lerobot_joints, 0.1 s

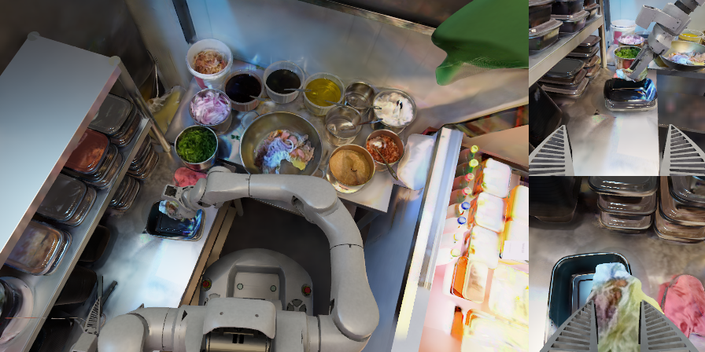R joints 29 1 -96 -86 91 -53 -14, 380 294 146, 9 49 -87, 98 -18 0, 53. L joints 170 -13 -36 -135 -40 -34 -44, 39 386 278, 82 -7 -57, -9 -100 0, 119. Camera 53 -45 1407, 34 2 -94, 5 -100 0
{"right_j1.pos": 28.6, "right_j2.pos": 0.9, "right_j3.pos": -95.8, "right_j4.pos": -86.1, "right_j5.pos": 90.7, "right_j6.pos": -53.4, "right_j7.pos": -13.8, "right_grip.pos": 45, "left_j1.pos": 170.2, "left_j2.pos": -13.1, "left_j3.pos": -36.1, "left_j4.pos": -134.6, "left_j5.pos": -40.2, "left_j6.pos": -33.7, "left_j7.pos": -44.4, "left_grip.pos": 99}

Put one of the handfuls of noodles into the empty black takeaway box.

{"right_j1.pos": 27.5, "right_j2.pos": 1.8, "right_j3.pos": -95.2, "right_j4.pos": -86.4, "right_j5.pos": 88.9, "right_j6.pos": -54.3, "right_j7.pos": -13.2, "right_grip.pos": 43, "left_j1.pos": 170.2, "left_j2.pos": -13.1, "left_j3.pos": -36.1, "left_j4.pos": -134.6, "left_j5.pos": -40.2, "left_j6.pos": -33.7, "left_j7.pos": -44.4, "left_grip.pos": 99}
